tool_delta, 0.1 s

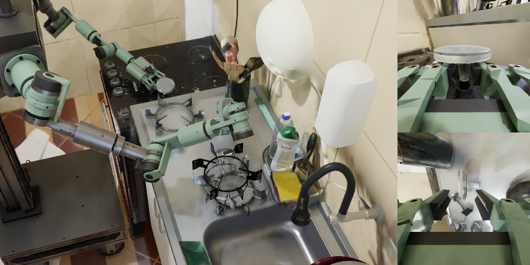R 79 1317 1272, -9 78 61, 14 62 -77, 45. L -154 1526 1664, 72 15 -68, -68 1 -73, 21. Camera 1430, 0 74 68, 100 0 0

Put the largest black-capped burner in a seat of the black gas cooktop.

R500500502500501500501 L498500500500500499479
